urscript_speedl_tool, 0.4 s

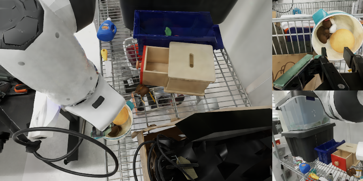R -72 457 151, 15 99 3, -10 -2 99, 36. Camera 584, 0 89 45, 100 0 0

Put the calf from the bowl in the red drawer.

speedl(in_tool([0.017, -0.019, 0.011, 0.02, 0.01, 0.09]), a=5)
rq_move(151)
